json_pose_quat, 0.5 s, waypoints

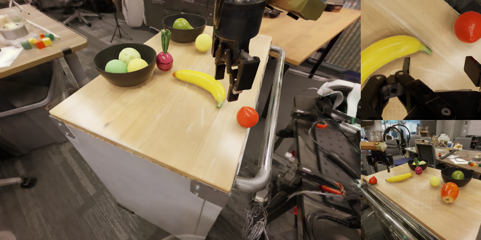R 444 121 68, -4 -2 -100, -58 81 0, 73. Camera 407 443 300, 27 -62 -73, -91 -40 0
{"arm": {"position": [0.444, 0.121, 0.068], "rotation": [0.021, 0.304, -0.952, 0.005], "gripper": 0.073}}

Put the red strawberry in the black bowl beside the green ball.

{"arm": {"position": [0.380, 0.142, 0.069], "rotation": [0.001, 0.124, -0.992, 0.000]}}
